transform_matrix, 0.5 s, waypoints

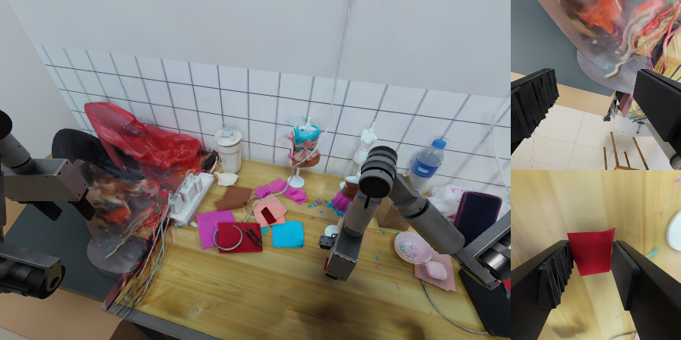R 406 -201 58, -1 0 -100, 89 -47 0, 37. L 481 440 170, 8 0 -100, 1 -100 0, 72. Base. Camera 128 2 648, 73 0 -69, 0 -100 1
right matrix: 0.465 0.885 -0.005 0.406 0.885 -0.465 -0.002 -0.201 -0.004 -0.004 -1.000 0.058; gripper: 0.037
left matrix: 0.997 0.010 0.078 0.481 0.010 -1.000 0.001 0.440 0.078 0.000 -0.997 0.170; gripper: 0.072
base: 0.000 0.000 0.000

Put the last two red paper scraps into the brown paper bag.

right matrix: 0.466 0.885 -0.006 0.404 0.885 -0.466 0.001 -0.360 -0.002 -0.006 -1.000 0.168; gripper: 0.034
left matrix: 0.997 0.009 0.078 0.481 0.009 -1.000 0.000 0.440 0.078 0.000 -0.997 0.170
